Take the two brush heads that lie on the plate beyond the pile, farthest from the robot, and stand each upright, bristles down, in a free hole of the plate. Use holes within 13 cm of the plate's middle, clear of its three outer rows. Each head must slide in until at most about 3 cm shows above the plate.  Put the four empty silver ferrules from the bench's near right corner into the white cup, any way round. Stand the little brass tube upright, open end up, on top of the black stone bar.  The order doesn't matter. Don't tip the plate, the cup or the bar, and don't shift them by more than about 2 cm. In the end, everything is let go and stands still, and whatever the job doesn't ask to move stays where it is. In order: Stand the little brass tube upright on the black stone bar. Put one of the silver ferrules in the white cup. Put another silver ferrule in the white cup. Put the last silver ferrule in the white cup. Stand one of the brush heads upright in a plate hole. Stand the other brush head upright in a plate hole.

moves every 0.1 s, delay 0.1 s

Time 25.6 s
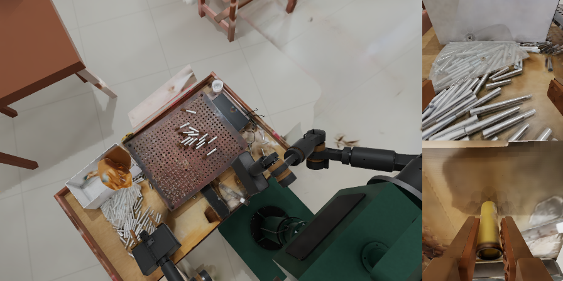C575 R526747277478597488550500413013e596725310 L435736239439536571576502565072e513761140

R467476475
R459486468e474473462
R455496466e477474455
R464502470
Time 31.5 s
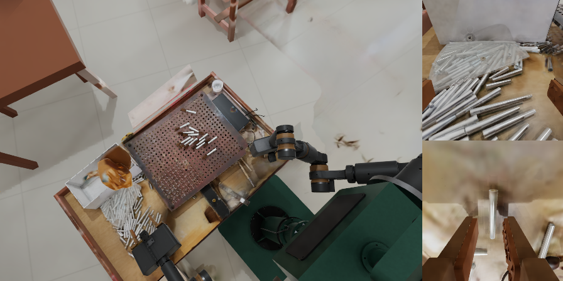C575 R553751307500600499404499472016e602737291 L435736239439536571576502565072e513761140

R500506500
hold
hold
hold
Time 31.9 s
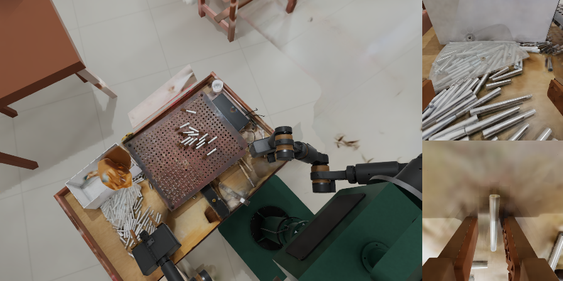C575 R553754307500600499404500472016e603738291 L435736239439536571576502565072e513761140

hold
R500501500
R500503500
R500503500
R500503500
R500500500
R500500500
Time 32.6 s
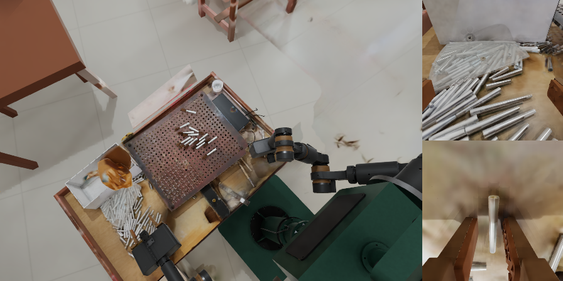C575 R553754307500600500404500472016e604738291 L435736239439536571576502565072e513761140

R500500500
R500499500
R501498500
R500499500
R500500500
hold
R500501500
hold
R500501500500500500485
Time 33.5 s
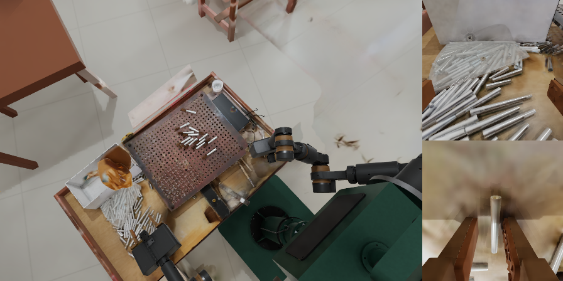C575 R554754307500600500404500472016e604738291 L435736239439536571576502565072e513761140

R500501500500500500485
R500500500500500500494
hold
hold
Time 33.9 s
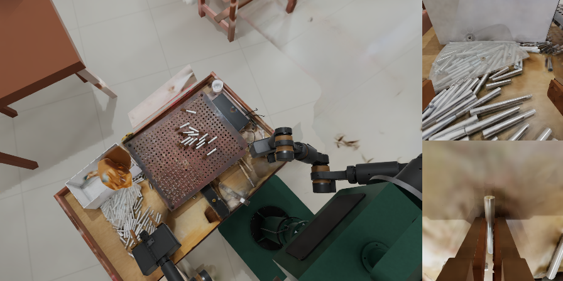C575 R554754307500600500404500472003e603738291 L435736239439536571576502565072e513761140

hold
R500490500500499500506
R500479500500498500500
R492467510502491503500
R486459520504484505500
R477467534507478508500
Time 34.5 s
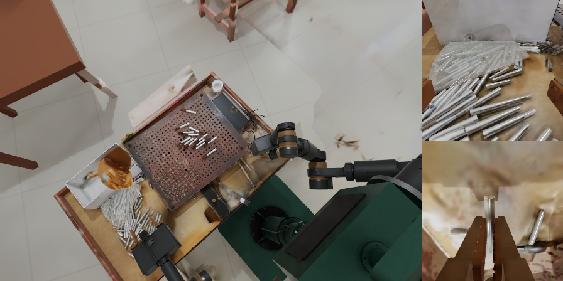C575 R552743310498600502408498462004e599733296 L435736239439536571576502565072e513761140

R470476544508472511500
R470483549510475512500e502491538
R470488550511480512500e506495532
R470493549511486513500
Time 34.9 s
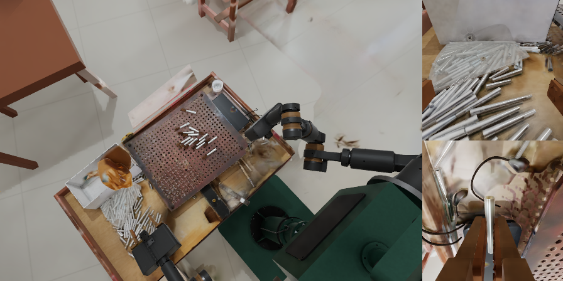C575 R538734328478597510431492428004e598728312 L435736239439536571576502565072e513761140

R470496551513491515500
R470499551513492515500
R470502550512492515500e519512514
R471502550513492515500e519513509
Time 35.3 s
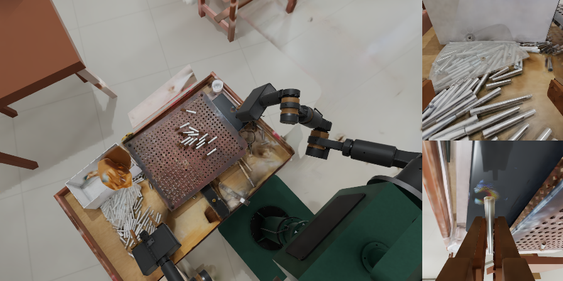C575 R522731354450583524447493415004e606730324 L435736239439536571576502565072e513761140

R470502549512492514500
R473502545511493513500
R476502542510494512500
R484502529507496508500
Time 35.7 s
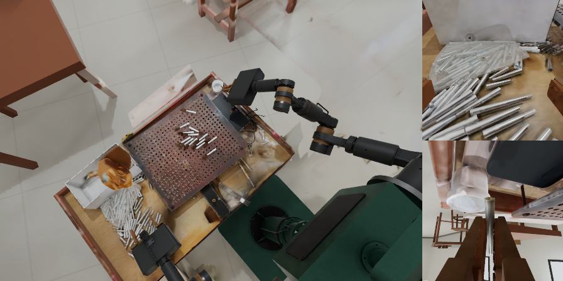C575 R510731371433567530458498409004e613734328 L435736239439536571576502565072e513761140

R491502518504498505500e503503500
R496501508e499502497
hold
hold
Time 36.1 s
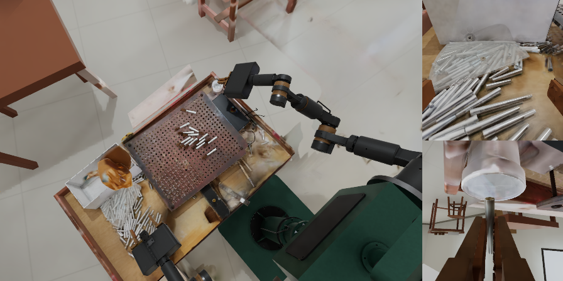C575 R507732378427561531461500408004e615735329 L435736239439536571576502565072e513761140

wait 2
R496507500
R493514501
R496516500
R499515500
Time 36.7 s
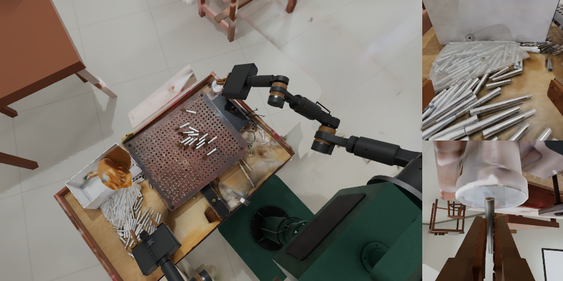C575 R505735379427561531460500408004e615736329 L435736239439536571576502565072e513761140

R500509500500500499514
R500503500500500499507
hold
hold
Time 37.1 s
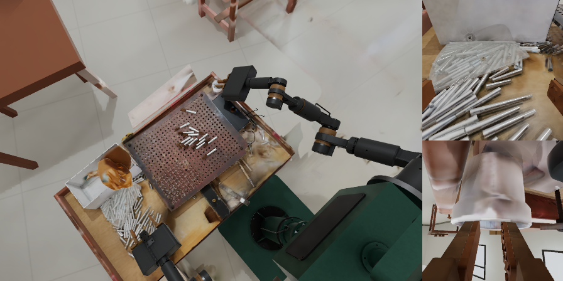C575 R505739379428562531460500408012e616737328 L435736239439536571576502565072e513761140

hold
hold
R500488500
R501477499500499499500
R516479483498494501500
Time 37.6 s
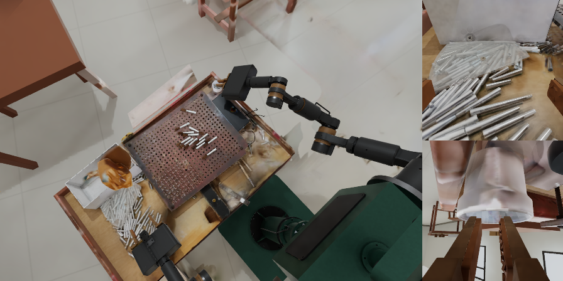C575 R505736379429563531461501408011e616737328 L435736239439536571576502565072e513761140

R532486466497488504500
R539496460497487505508
R541503458496488505508e528529477
R541506456495489490500e504508491
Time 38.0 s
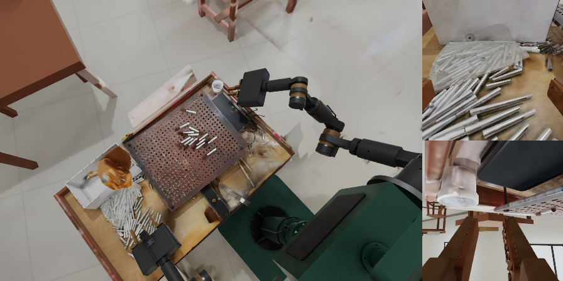C575 R518731363421559516477496403017e622741327 L435736239439536571576502565072e513761140

R541506455494489476500
R538501455496488474500
R538502455497489474500
R538504454496489472500
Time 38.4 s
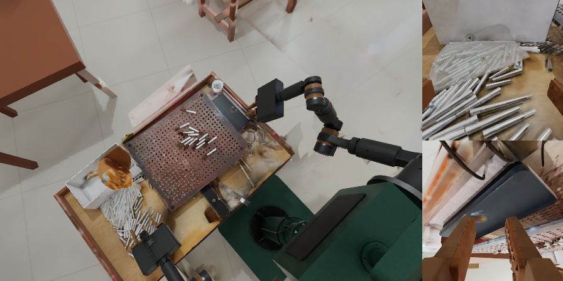C575 R538735343445584497492491401019e618738327 L435736239439536571576502565072e513761140

R538505454495488470500e464480484
R532510459502492473500e472490474
R527516461509496477500
R519516474509498484500
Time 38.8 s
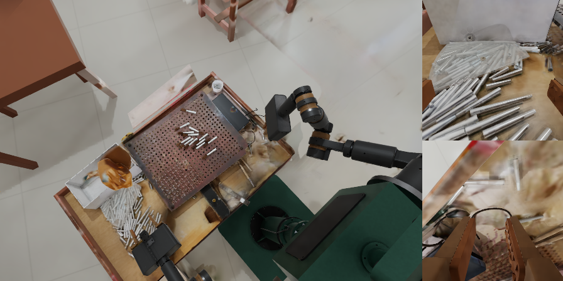C575 R555740322490599494502494400019e606732321 L435736239439536571576502565072e513761140

R510512485507499490500
R505506493503500495500
R501501498
hold
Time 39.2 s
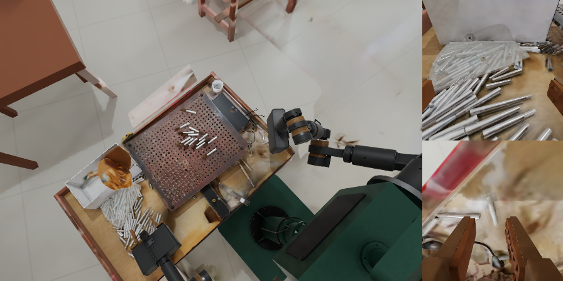C575 R558743318499600500503500400019e604733316 L435736239439536571576502565072e513761140

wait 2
R497503499500495500500
R494506499500491500500
R492510499500486499493
R490513498500481499493
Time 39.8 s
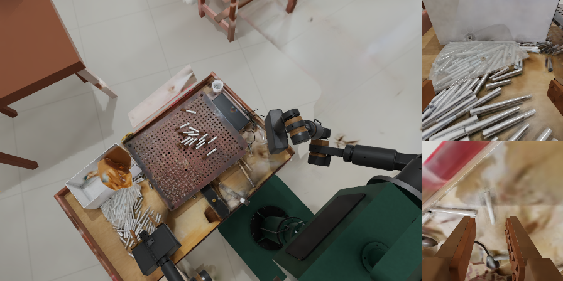C575 R556745317500600499513500401017e605733317 L435736239439536571576502565072e513761140

R493515500501488500500
R497517500501495500500
R499515500
R500513500
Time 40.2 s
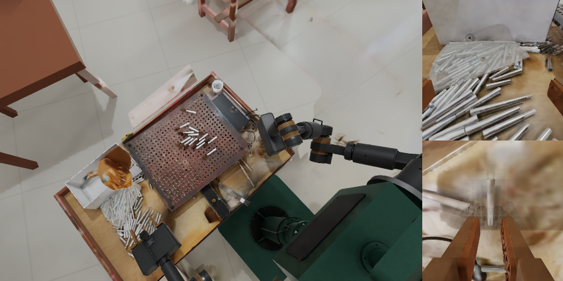C575 R553751317500600500529500404013e607734319 L435736239439536571576502565072e513761140

R501507500
hold
R501501500
hold
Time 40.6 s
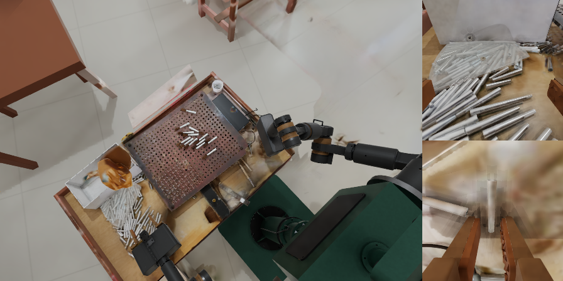C575 R553753317499600501529501404013e608735319 L435736239439536571576502565072e513761140

hold
R500500500
R500499500
R500499500499500500488
R500500500499500500488
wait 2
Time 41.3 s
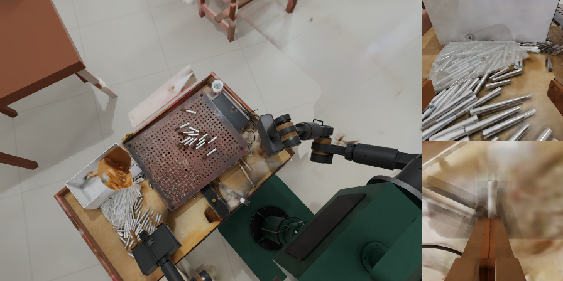C575 R553753317500600500529500404000e608735319 L435736239439536571576502565072e513761140

hold
hold
hold
R500493500500500500514
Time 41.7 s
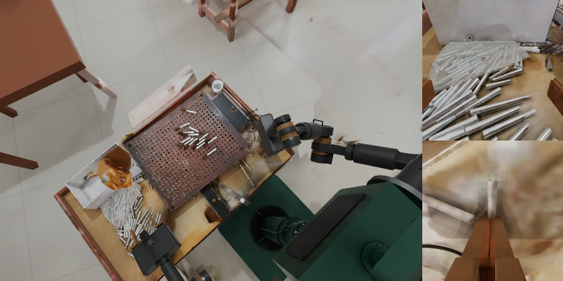C575 R553753317500600500529500404000e608734319 L435736239439536571576502565072e513761140

R500486500500500500513
R499477500500500500512
R500470500
R499477500
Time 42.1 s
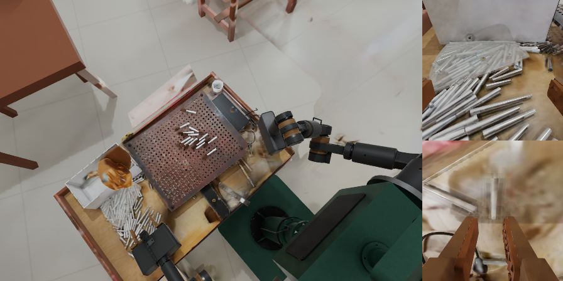C575 R554746317501600500529500404016e605732320 L435736239439536571576502565072e513761140

R498486500
R499493500
hold
hold
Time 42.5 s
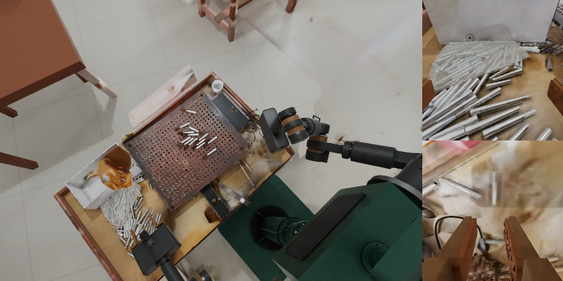C575 R553740317500600500529500404017e602728320 L435736239439536571576502565072e513761140

hold
R504508501500501500500
R508517500
R508522500
R507524500500501500500
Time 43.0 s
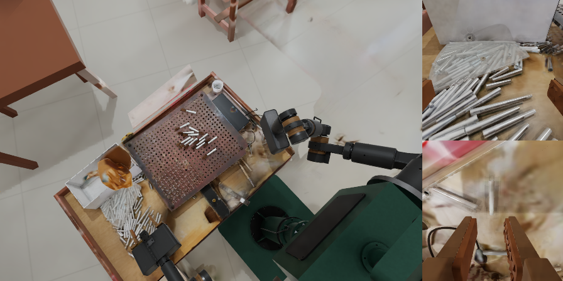C575 R555745317500600499528499404017e605731319 L435736239439536571576502565072e513761140

R504519500
R501515500
R501508500
R501502500
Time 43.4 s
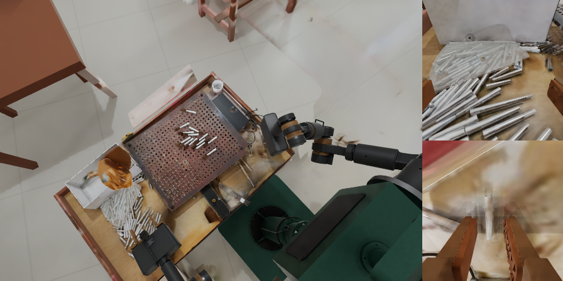C575 R556752317500600499527500404017e610736319 L435736239439536571576502565072e513761140

hold
hold
R500501500
R500503500
R500503500
